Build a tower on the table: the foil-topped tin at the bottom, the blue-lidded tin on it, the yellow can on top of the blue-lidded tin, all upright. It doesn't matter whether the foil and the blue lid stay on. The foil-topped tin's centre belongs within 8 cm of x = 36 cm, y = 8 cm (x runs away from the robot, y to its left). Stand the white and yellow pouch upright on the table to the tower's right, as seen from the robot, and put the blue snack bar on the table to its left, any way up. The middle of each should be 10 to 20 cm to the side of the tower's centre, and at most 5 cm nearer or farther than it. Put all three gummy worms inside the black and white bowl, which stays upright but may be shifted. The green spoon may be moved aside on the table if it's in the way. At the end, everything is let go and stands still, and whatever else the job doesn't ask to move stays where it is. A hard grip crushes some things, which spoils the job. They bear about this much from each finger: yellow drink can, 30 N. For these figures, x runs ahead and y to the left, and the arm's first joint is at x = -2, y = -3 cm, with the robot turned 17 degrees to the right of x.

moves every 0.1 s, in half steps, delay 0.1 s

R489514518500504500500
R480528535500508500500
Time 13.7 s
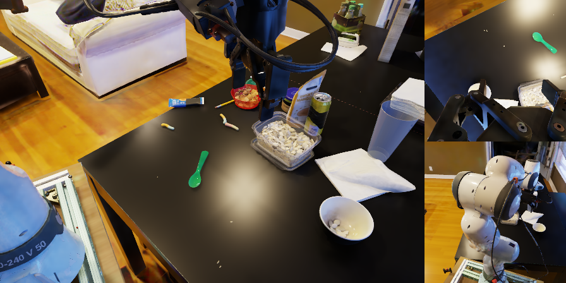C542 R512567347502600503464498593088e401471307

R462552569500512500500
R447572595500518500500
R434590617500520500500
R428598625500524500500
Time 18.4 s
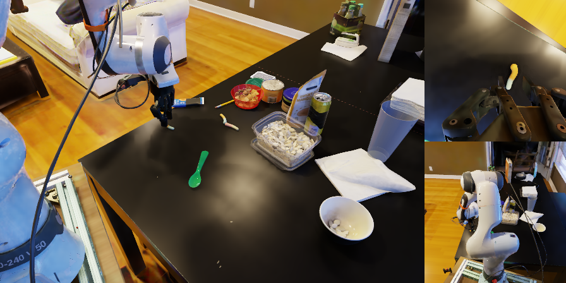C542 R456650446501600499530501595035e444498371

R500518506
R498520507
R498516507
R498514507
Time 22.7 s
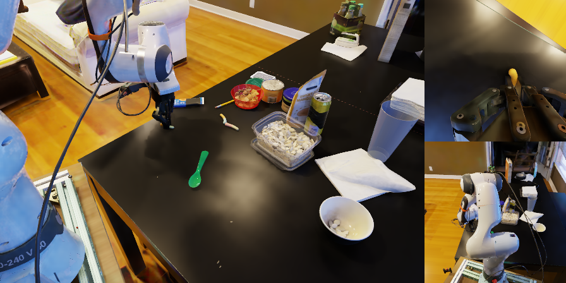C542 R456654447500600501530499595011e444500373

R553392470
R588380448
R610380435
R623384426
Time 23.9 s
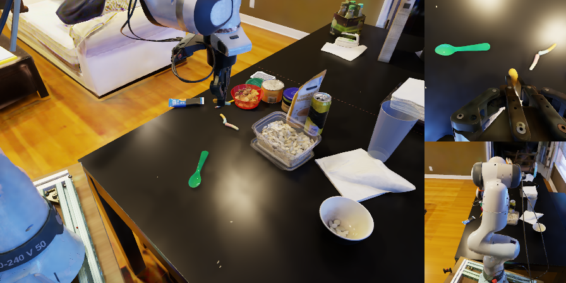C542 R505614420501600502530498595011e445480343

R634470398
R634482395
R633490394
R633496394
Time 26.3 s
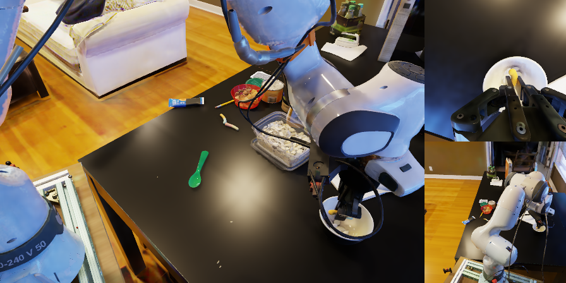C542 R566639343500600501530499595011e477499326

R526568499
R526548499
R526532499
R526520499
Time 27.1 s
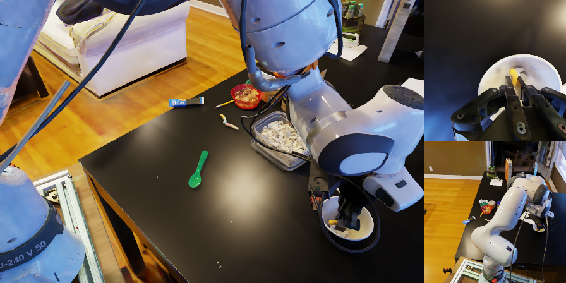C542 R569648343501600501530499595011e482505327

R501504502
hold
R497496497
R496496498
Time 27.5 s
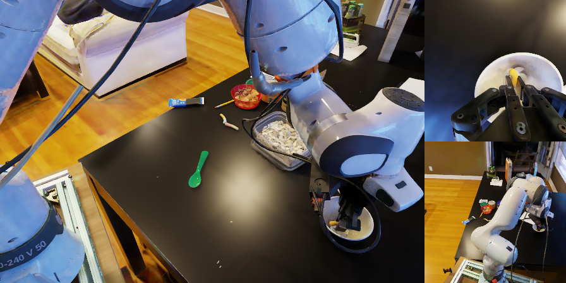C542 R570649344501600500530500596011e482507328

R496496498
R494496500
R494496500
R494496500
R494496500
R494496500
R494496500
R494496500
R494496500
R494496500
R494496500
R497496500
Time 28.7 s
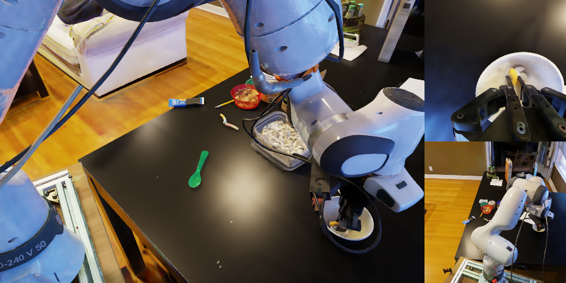C542 R570649343500600500530500595011e482507328

R497498500
hold
hold
hold
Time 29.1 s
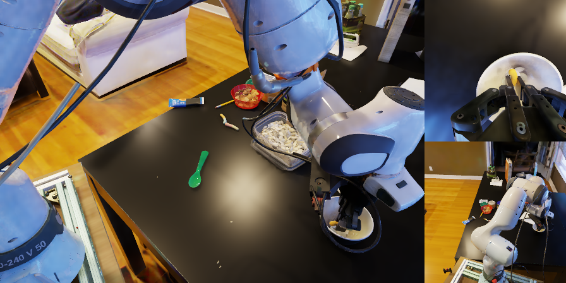C542 R570648343500600500530500595011e482506328

hold
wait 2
R500500500502500499524
R500500500502500499524
R501500502502500499524
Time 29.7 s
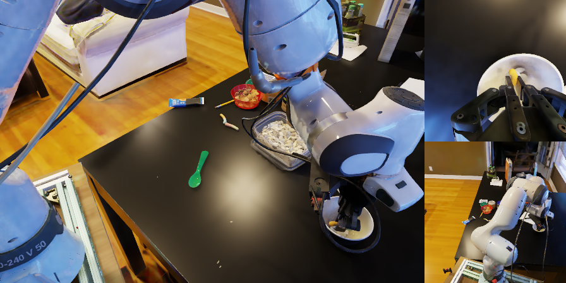C542 R569649343500600500530500595016e482506328

R501500502502500499515
R501500504502500499505
hold
hold
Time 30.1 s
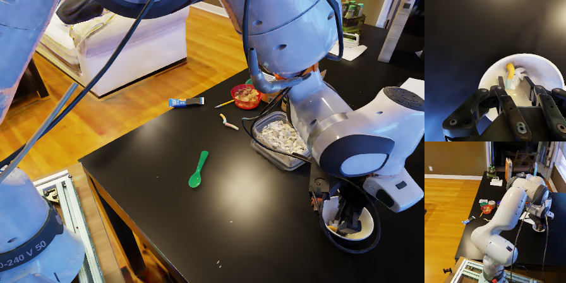C542 R569648343500600500530500595035e482506328

hold
hold
hold
hold
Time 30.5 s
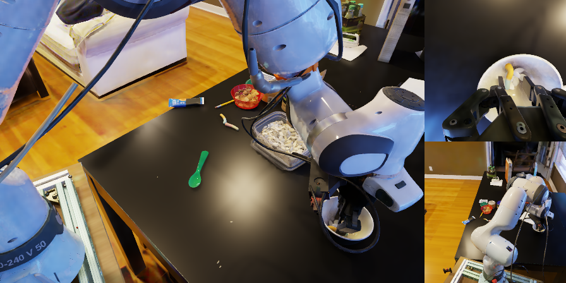C542 R569648343500600501530499595035e482506328

hold
R500474500
R500448500
R500408500
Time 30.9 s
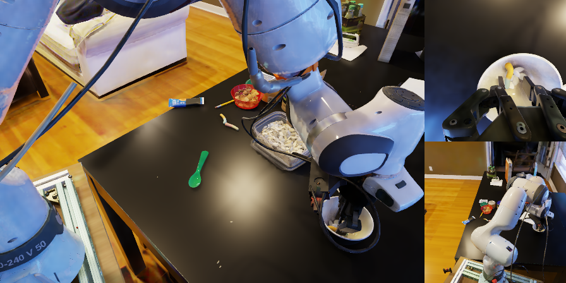C542 R570647343501600501530499595035e481505328

R494376500
R467378529498496504500
R442392558498494504500
R409434600497490505500
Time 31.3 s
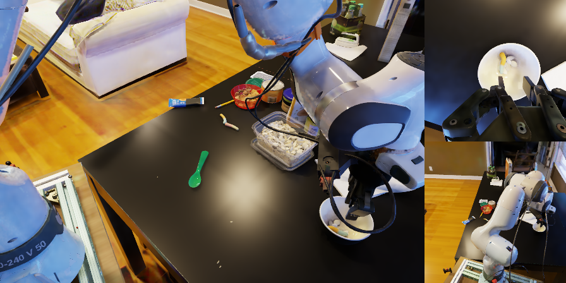C542 R571632345503600502530498595035e475498328

R388470628497488505500
R377492643495486507500
R380500643495486504500
R389500638496486501500
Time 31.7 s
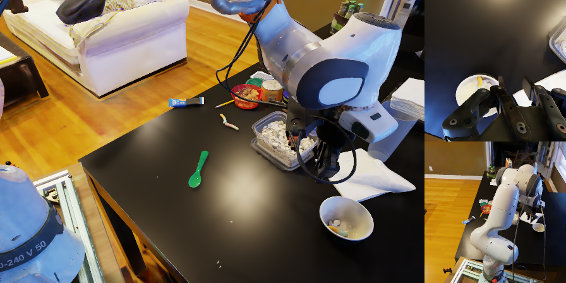C542 R556626366500600503523497597035e466490332

R397498631496488498500
R401496630495488497530
R402494632495486497531
R403494633495486497529
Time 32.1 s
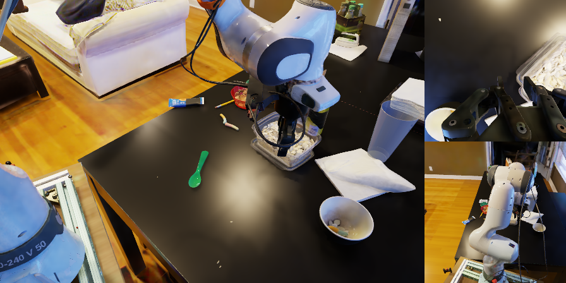C542 R538627389499600503516498599042e460487340

R406496636496486495518
R409496636496486495509
R410498638496486495500
R412502639496486495500
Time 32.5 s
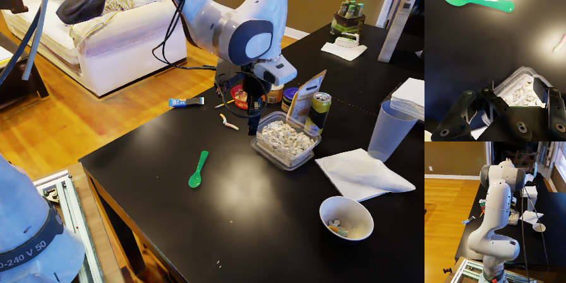C542 R521626411498600502508498600066e455487346

R415508644496484495500
R419516649496486495500
R422528652495486497500
R423540653495486497500
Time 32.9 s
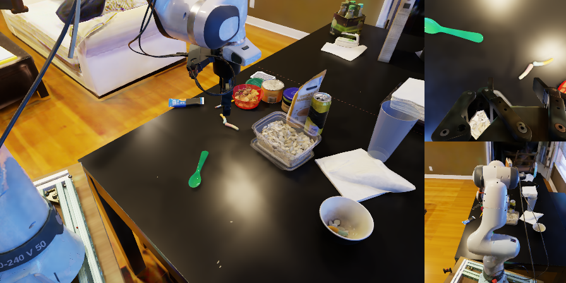C542 R504625432500600503499497600066e451488354

R423548653493486498500
R425554655493488498500
R426558656492488499500
R427560655493488498500
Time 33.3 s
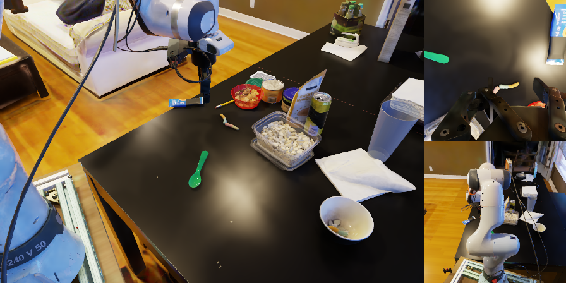C542 R488629454500600504491496600066e448494364

R429564656493488498500
R438562640493490498500
R449558625492490497500
R473550594493494495500
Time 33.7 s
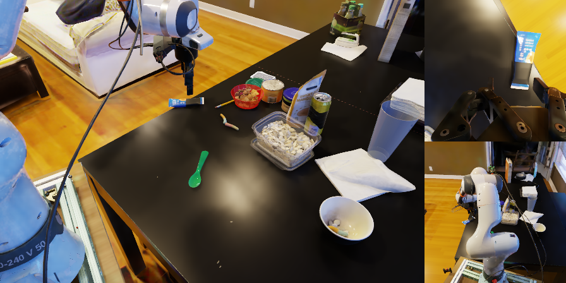C542 R473635474499600504485496599066e446505376

R489540570493496495500
R507532542493498495500
R515524524493500495500
R518518511493500495500
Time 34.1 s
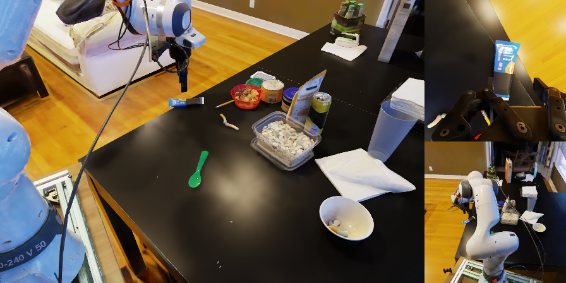C542 R469638484498600504482496598066e445513382

R514516507493500495500
R514516504493500495500
R513518502493500495500
R511516506493500495500
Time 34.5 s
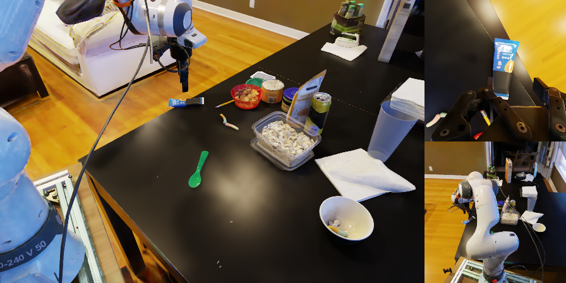C542 R469639484499600503482497598066e445514383

R509510508
R505504509
R504498505
R503496500
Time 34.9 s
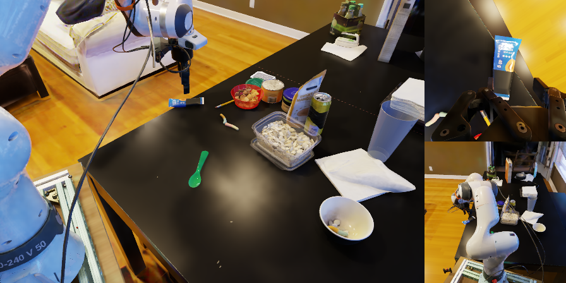C542 R470641485500600500482500598066e445517384

R502496499
R502496496
R499498496
R499498496
R499498496
R499498496
R499498496
R497498497
R497498497
R497498497
R497498497
R497498497
R497498497
R499498496
R497520490501504502500
R497542484501510502500
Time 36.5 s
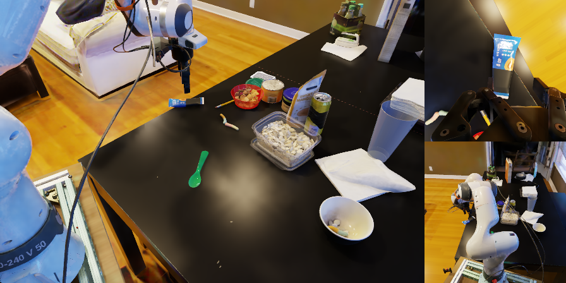C542 R471641485501600500482500598066e445517385

R498562483503512500500
R499576490503510500500
R501576502506508500500
R499572511506504500500
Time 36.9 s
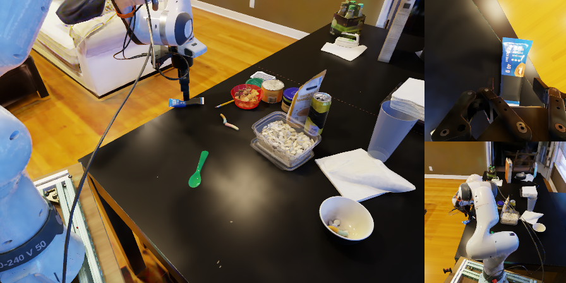C542 R470648481500600498486502599066e445518385

R502550517506504500500
R501532520507502499500
R504518526507502499500
R504512526507502499500
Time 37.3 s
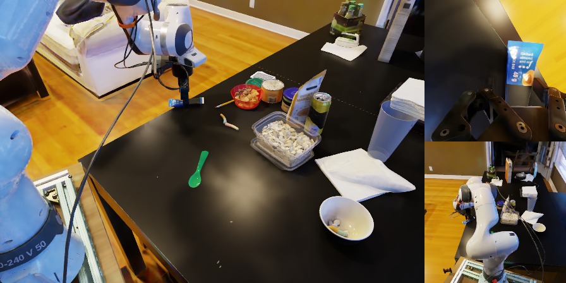C542 R470654479500600498487502599066e445521386

R505510525507502499500
R505510525507502499500
R504512520506502500460
R502512514503502500460
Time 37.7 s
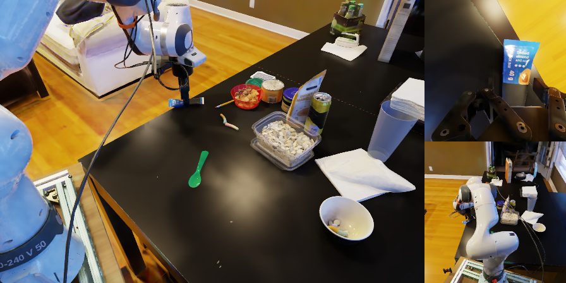C542 R470654481501600500487500599063e445522386

R501510510501502502460
R500504506501500502460
R500502503500500500460
R499502498498500501460
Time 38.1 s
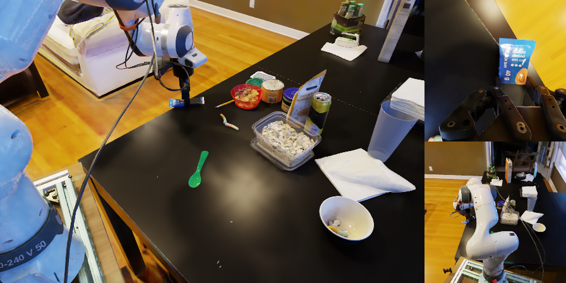C542 R470655483501600501488499599043e445523387

R497502497498500501460
R499502496498500501460
R499502496
R499502496
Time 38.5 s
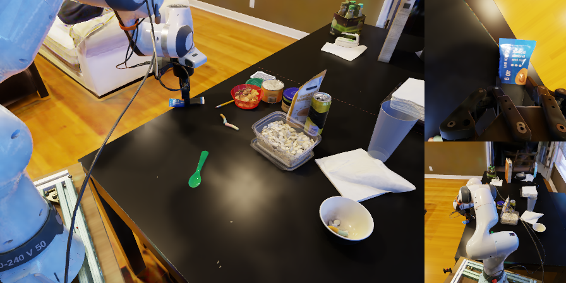C542 R470655483501600501488499599042e445524387

R499502496
R499502496
R499502496
R499502496
R499502496
R499502496
R499502496
R499502496
R499502496
R499502496
R498478494
R496452493
R478434459500488500490
R457418426500480500490
R432418384503470500490
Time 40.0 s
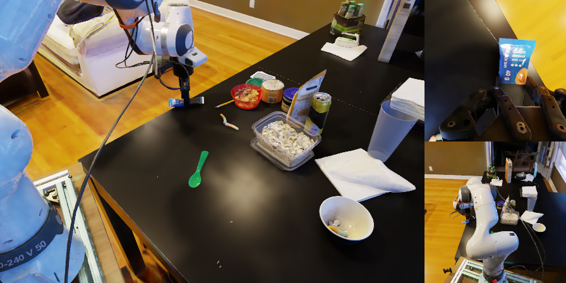C542 R470654481500600499486501599042e445521386

R416424356504464499490
R408434334506458500490
R406440320506454498490
R410442322507456496490
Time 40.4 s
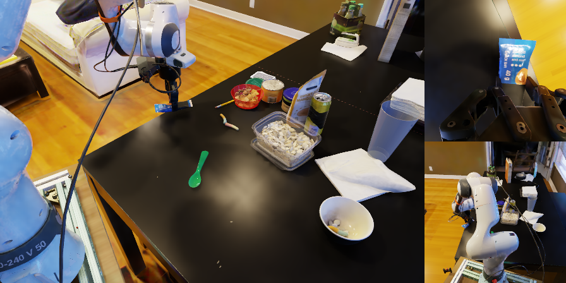C542 R458649465499600497470502595042e442507379

R414442326507458496490
R426456353509462498490
R441470379510468497490
R463496421510478497490
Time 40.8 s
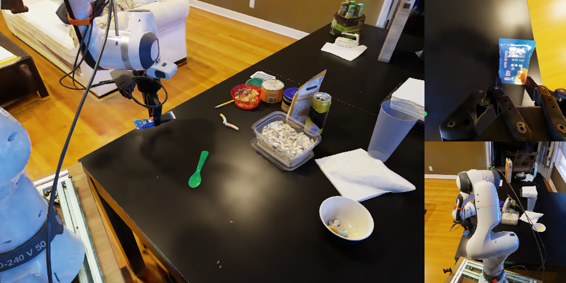C542 R444647440499600496450502587042e438494370

R481518453510486497490
R493520480510492497490
R500518497510494497490
R501512507509496498490
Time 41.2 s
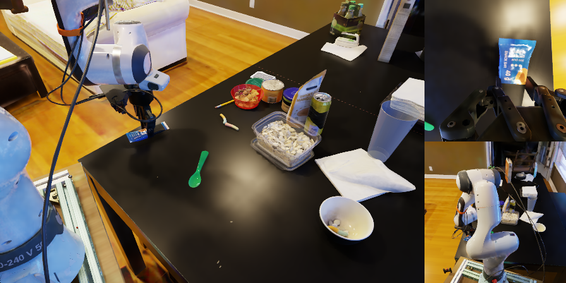C542 R442652433499600497446502584042e437493369

R499508511509498498490
R499504514510498497490
R500504518510498497490
R500500518510498497490
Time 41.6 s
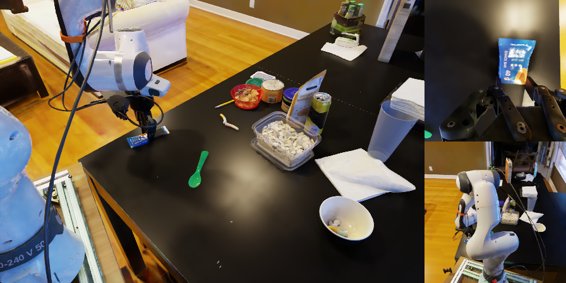C542 R442655432499600497446502584042e438495371

R499498517509498498490
R499498517509498498490
R499498517509498498490
R499498517509498498490
R499496517509500498490
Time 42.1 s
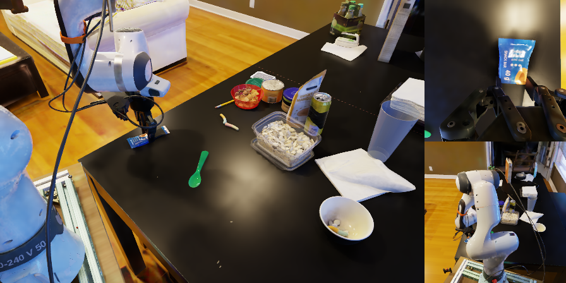C542 R442655432499600497445502584042e438495371

R499498514506500498490
R498498513506502498490
R498498510
R498498507
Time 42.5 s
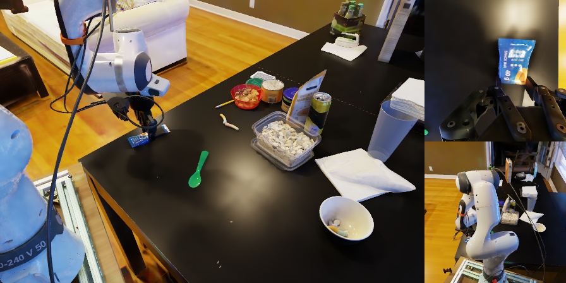C542 R442655433500600499445500583042e438495371

R497498503
hold
hold
hold
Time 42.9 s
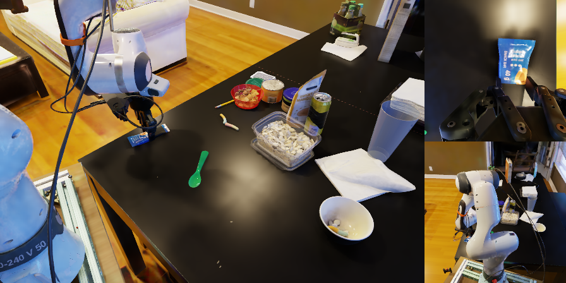C542 R442655434500600500445500584042e437495372

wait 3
R500498497
R500498494
R500498494500500500524
R500498494500500500524
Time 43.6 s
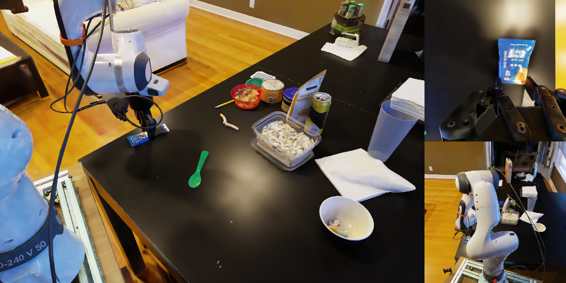C542 R442655434500600501445500584042e437495372

R500498494500500500524
R500498494500500500517
R502498496500500500508
R502496496
